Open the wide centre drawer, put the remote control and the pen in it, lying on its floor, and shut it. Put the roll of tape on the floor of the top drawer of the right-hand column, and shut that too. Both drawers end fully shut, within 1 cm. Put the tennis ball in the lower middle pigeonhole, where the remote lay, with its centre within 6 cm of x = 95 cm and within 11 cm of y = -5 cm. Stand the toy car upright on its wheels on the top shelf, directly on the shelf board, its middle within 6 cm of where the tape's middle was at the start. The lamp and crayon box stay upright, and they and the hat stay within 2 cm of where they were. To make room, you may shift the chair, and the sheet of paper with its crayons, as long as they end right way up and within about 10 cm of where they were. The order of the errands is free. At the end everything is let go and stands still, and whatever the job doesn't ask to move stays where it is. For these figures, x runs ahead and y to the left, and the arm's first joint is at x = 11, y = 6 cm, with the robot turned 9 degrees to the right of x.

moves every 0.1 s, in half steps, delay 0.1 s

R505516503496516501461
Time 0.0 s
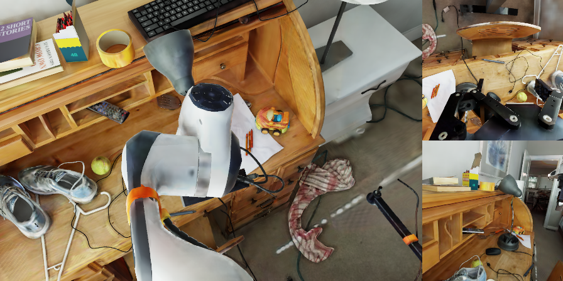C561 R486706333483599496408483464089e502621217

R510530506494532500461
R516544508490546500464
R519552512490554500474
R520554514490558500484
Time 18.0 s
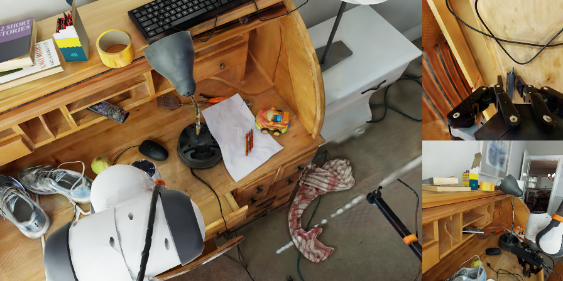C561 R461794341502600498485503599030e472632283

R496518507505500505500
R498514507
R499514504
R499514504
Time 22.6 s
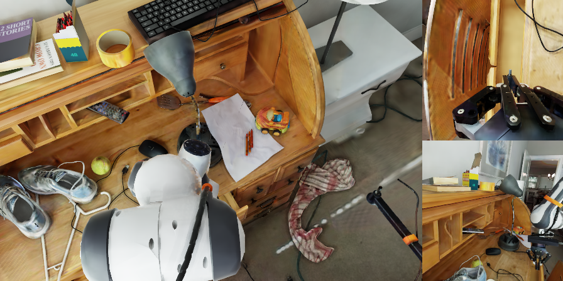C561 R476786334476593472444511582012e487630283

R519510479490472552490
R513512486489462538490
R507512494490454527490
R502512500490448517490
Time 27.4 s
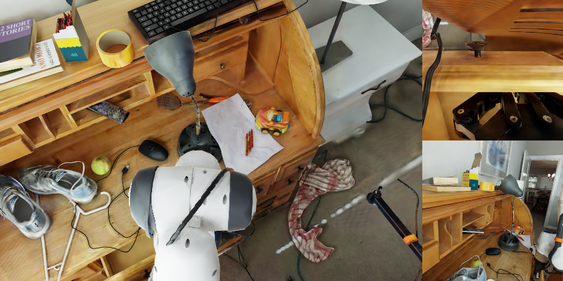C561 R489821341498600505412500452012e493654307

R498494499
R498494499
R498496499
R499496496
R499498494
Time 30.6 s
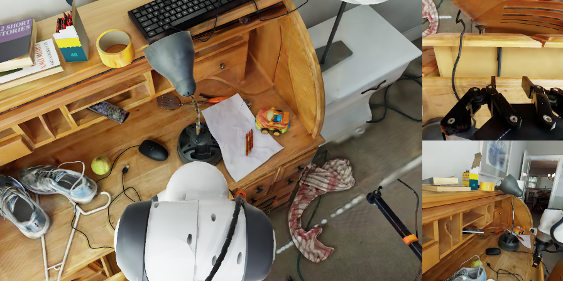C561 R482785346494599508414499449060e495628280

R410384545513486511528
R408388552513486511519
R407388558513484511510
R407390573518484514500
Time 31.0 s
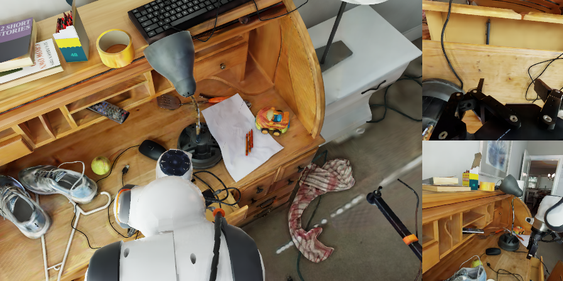C561 R467769353487598514418497443089e490622268

R405394583521484518500
R416412587521486519500
R427430586522486521500
R434444584520486522500
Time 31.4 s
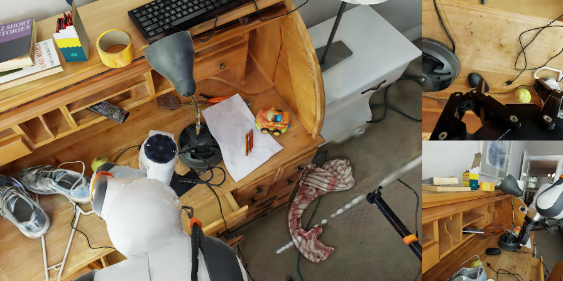C561 R455757362479595523422498437089e486621263

R451462568515490517500
R453472576517492518500
R451478584520492522500
R446478600525490525500
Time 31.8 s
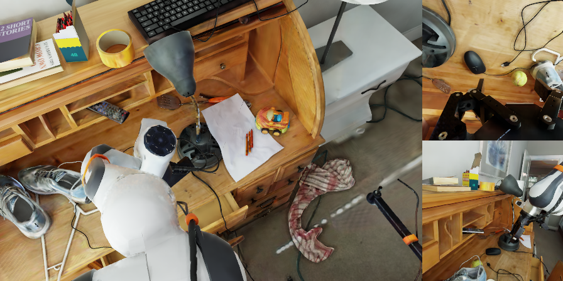C561 R447750371469590529427497432089e486622265

R445480610530490528500
R446482616530490528500
R451486611528492528500
R465490591520496522500
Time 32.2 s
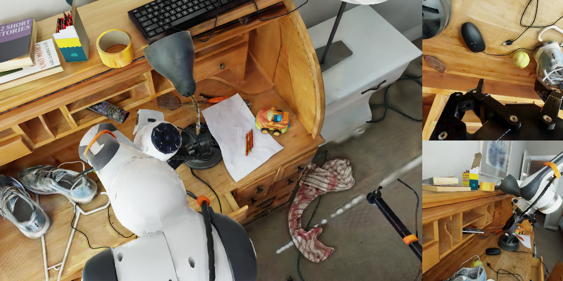C561 R441747381458583537432498427089e490624272

R471492583517498520500
R475492574516498517500
R476490568516500517500
R478492561514500515500
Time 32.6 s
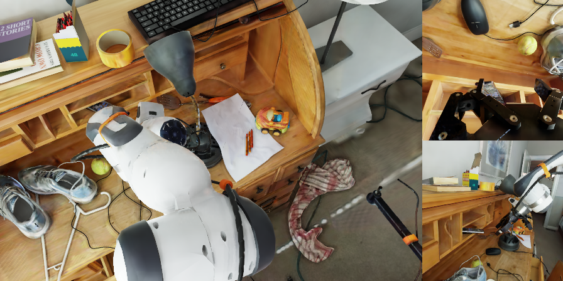C561 R437745390450576542435499424089e498629281

R483494556512502514500
R488494550509502512500
R491494546509502510500
R492494541508504508500
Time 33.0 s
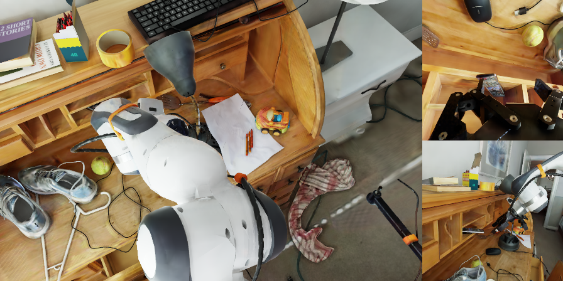C561 R434744395445571544437499422089e503633286

R492496541508504508500
R493496537506504509500
R496498532506504507500
R501500529503506505500
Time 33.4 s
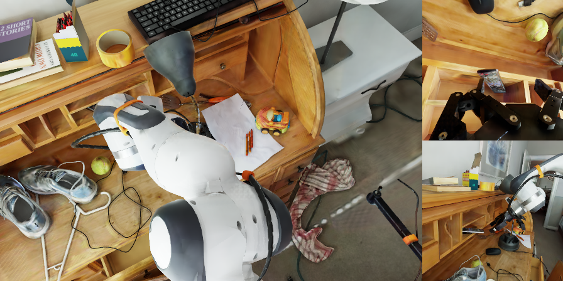C561 R432744397443569545438500422089e506636288

R504500524503506503500
R505500519500506502500
R505500519500506502500
R504500517500506502500e511514512
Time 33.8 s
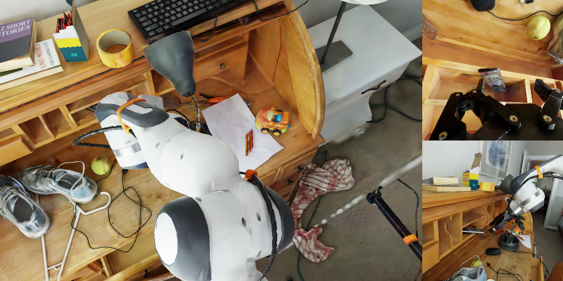C561 R432744399442568546438500421089e508637290

R504502516
R500502510
R500502506
hold
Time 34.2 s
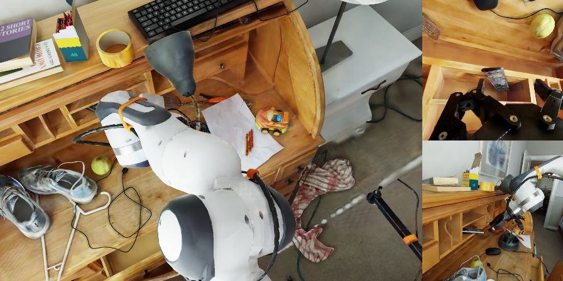C561 R432744401443567547436500423089e508638291

hold
hold
hold
hold
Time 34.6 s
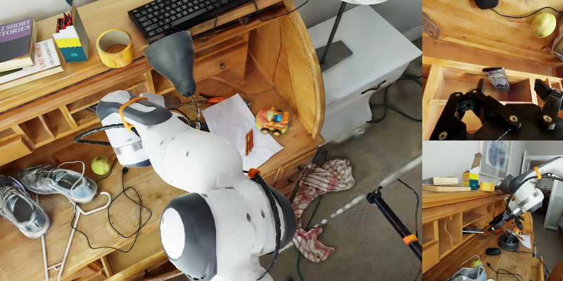C561 R432744401443567547436500423089e509639291

R503500495
R503500495
R503502495
R501502496
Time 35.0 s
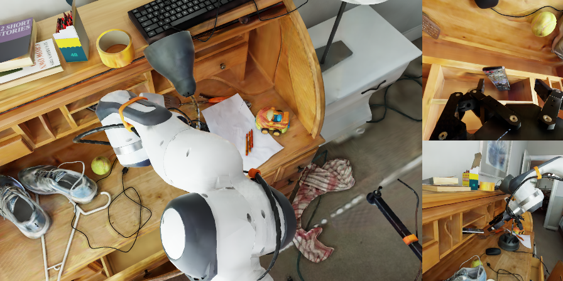C561 R432743401443567548436500423089e509639291

R501502496
R501502496
R501502496
hold
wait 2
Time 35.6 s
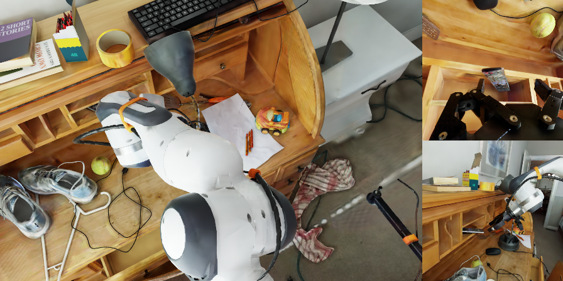C561 R432744401443567547436500423089e509640292

hold
R496514524502502500500
R489530546502506500500
R483544564500508500500
R479544563500508502500
R472548561500506502500
R472546554
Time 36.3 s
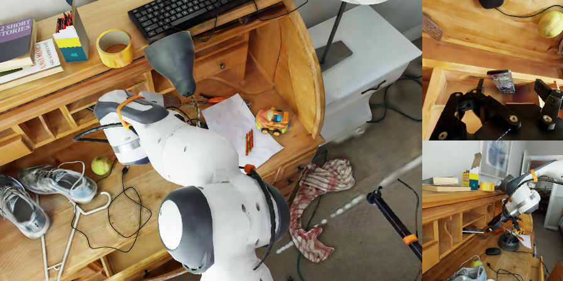C561 R431748406445567549434500425089e507643296

R473544550
R478538543
R478534534501500504500
R478532526503498503500
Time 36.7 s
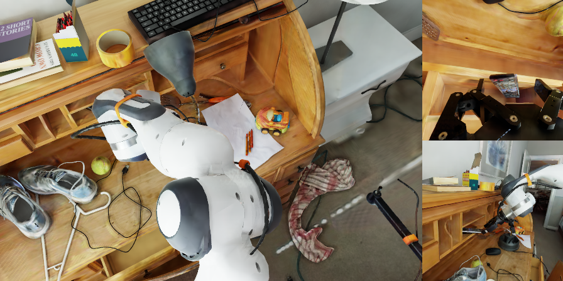C561 R428751410444567549434500425089e506648300

R479532522503496505500
R482528519503496503500
R486522518509484510500
R490516517514474515500
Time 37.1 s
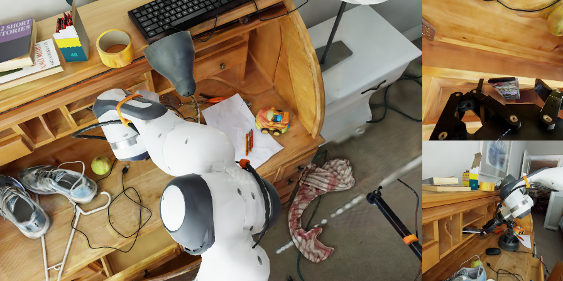C561 R426754411442566548435499424089e508651303

R490512511514476515500
R491510504510482514500
R486510501507488511500
R479508499504490507500
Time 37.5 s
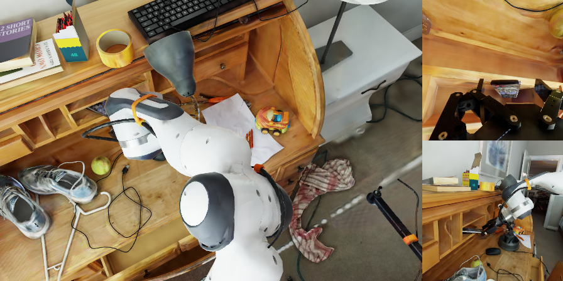C561 R427754412436561547441500419089e514655304

R479506499503492505500
R484506500503494503500
R488508501503494503500
R490510502503494503500
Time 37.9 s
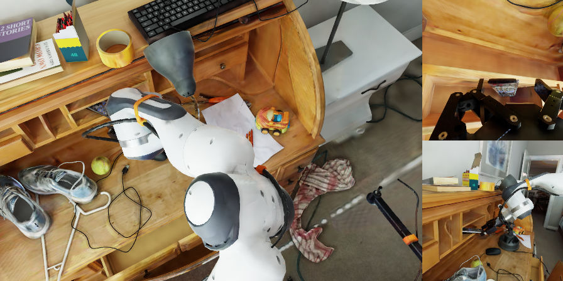C561 R425753411435560546442500419089e515656304

R492512502503494503500
R492510502503496503460
R495506505501498504460
R498502507501498504460
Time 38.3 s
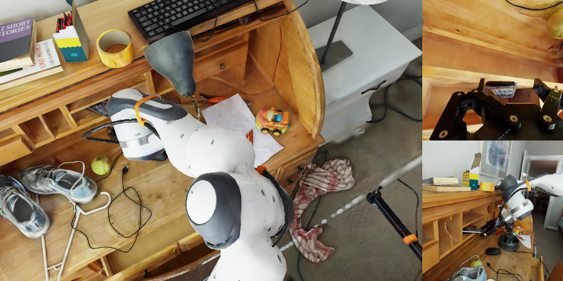C561 R424755411434560546444501417076e515658305

R497498505500500502460
R499496502500500500460
R498498499498500500460
R500498498498500500460
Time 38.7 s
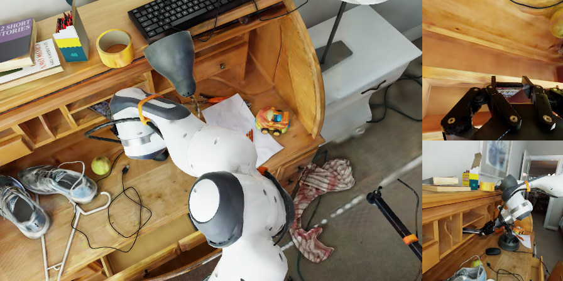C561 R424755412433558546444500417050e516659305

R500498498500500500460
R502498500500502498460
hold
hold
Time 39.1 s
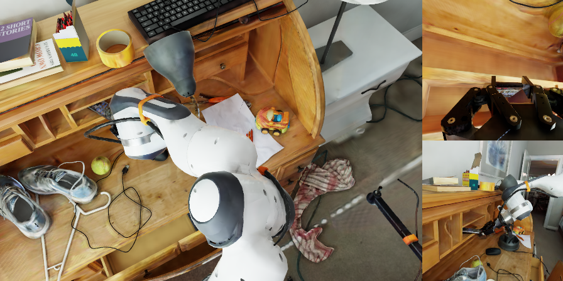C561 R424755411433558545444499417050e516659305

hold
hold
hold
hold
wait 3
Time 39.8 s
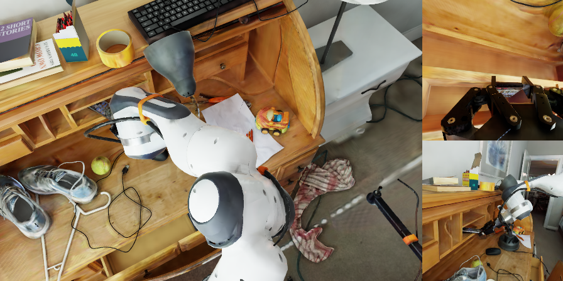C561 R424754412433558546444500417050e516658305

R501504498
R501504498
R501504498
R501504498
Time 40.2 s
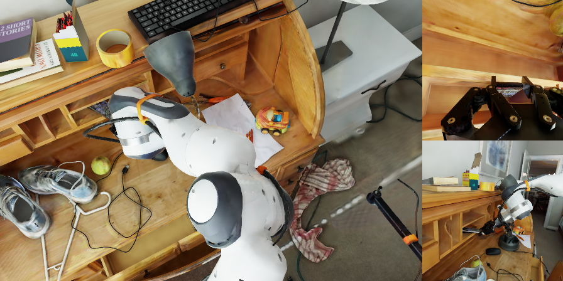C561 R424754412433559546443500418050e515658305

R501504498
R501504498
hold
hold
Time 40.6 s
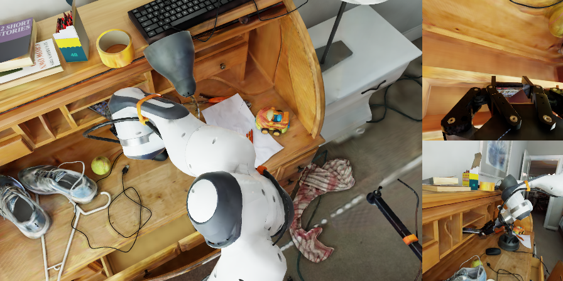C561 R424755411434559546443500418050e515657304

hold
R511484477
R522468455
R533454432494500493490
R541444418490498486490
R546440410486498479490
R532448422487496483490
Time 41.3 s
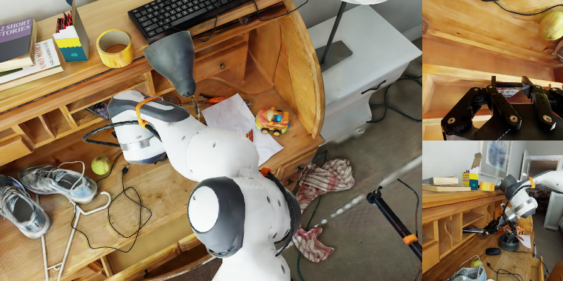C561 R428751405436562545443501418050e515650299

R544440405481498474490
R555432388475498467490
R564436383474500463490
R566438383476502461490
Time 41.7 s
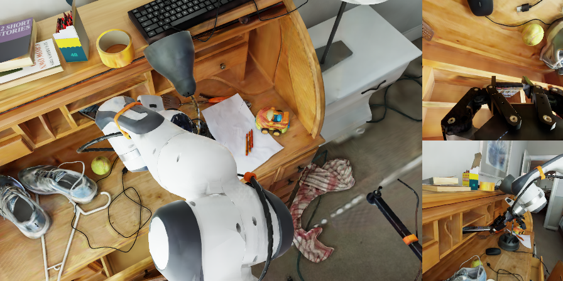C561 R433744394443572539443500418050e504633285

R562444386478504462490
R546466410483502471490
R549496416486508477490
R554520419487512481490
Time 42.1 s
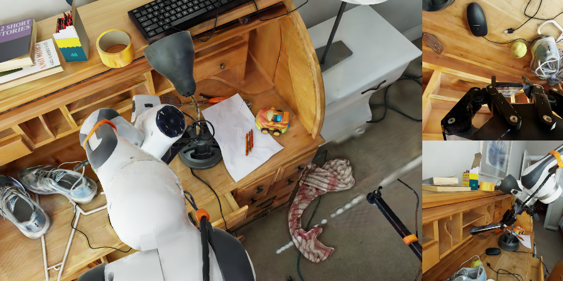C561 R441735382456583535441503419050e487621264

R559538415487516483490
R545532431489512488490
R543532432491514488490
R543530434493516487490
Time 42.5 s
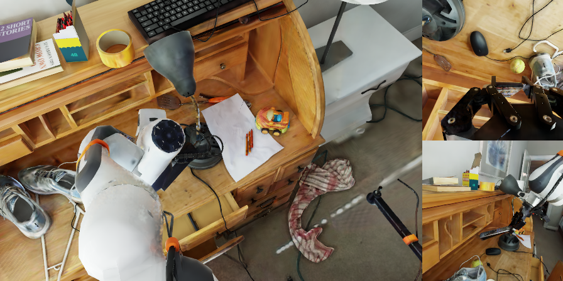C561 R450739372466588534436505424050e479619254

R548536426492518485490
R539528441495514489490
R540530438495514487490
R542530438495516487490
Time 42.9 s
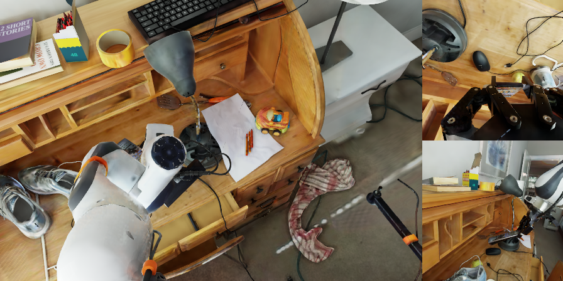C561 R459744362476591534429507430050e474619247

R547536431494518485490
R536530444495514487490
R534528436493514487490e475504459
R532526430491514488490e472508453
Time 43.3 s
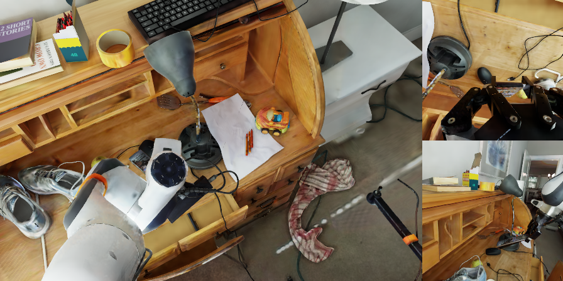C561 R466748353484593533423509436050e469620241

R536528421486514487490
R529524435489510488490
R527520427483508490490
R522518416478506493490
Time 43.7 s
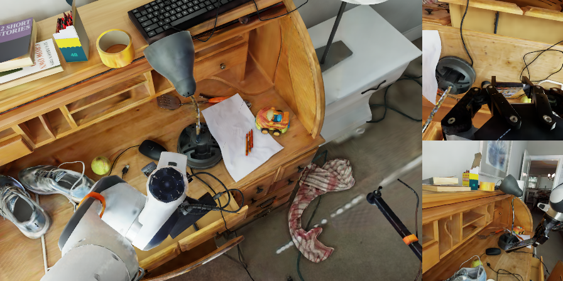C561 R472751345492595531419511443050e465621234

R523518404472508495490
R520512421476504494490
R519510417474504494490
R519510411472504495490
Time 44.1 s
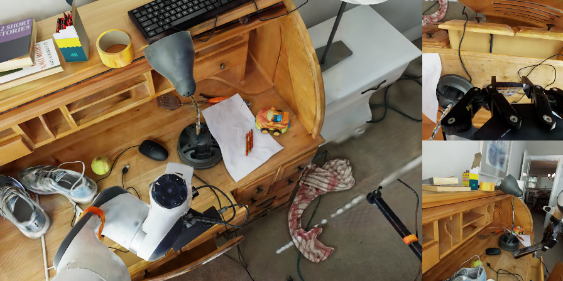C561 R477753334495598521416507446050e460624226

R520510398468506496490
R516508416472504497490
R518508413472504495490
R521508408470504495490
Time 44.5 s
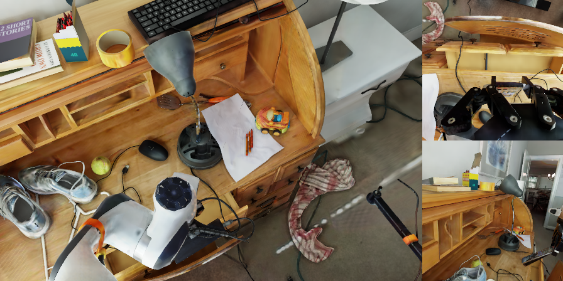C561 R480754322496599510414501449050e456627219

R524510397466506496490
R518508415472504497490
R513532429479504497490
R507558438483502496490
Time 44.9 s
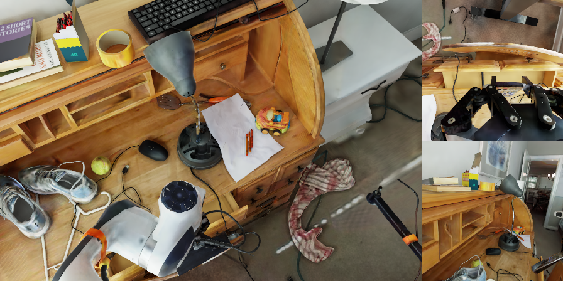C561 R484755311497600499412497453050e454630215

R502562448485500498490
R490578476496498499490
R479588505504496501490
R471590515507494502490
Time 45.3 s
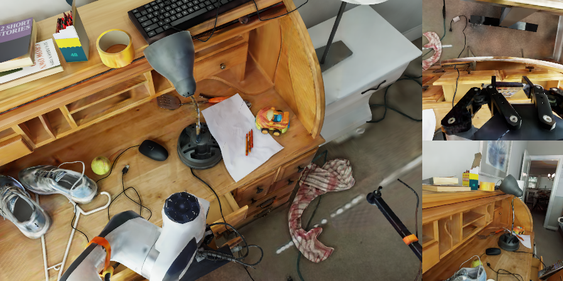C561 R486762307500600499410500456050e455628219

R462600522508490506490
R457606527509490510490
R458592521505490511490e617458706
R451586520502492516490
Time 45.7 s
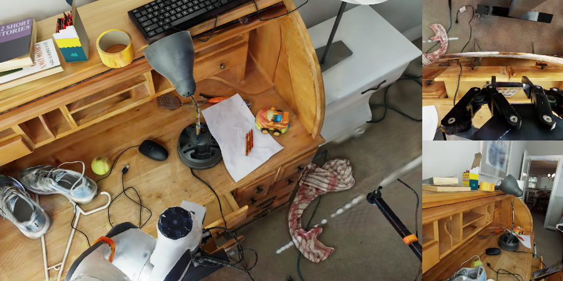C561 R486773311504600508411507455050e465622235

R443578529503492520490
R438570540507492521490
R431568544508494525490
R429570538509496527490e647550676
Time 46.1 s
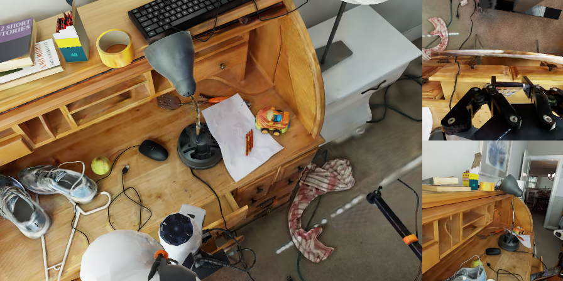C561 R486780314503599511412508453050e479620255

R432574533508496523490
R433574531507496521490
R436572534507494519490
R441572535508494517490
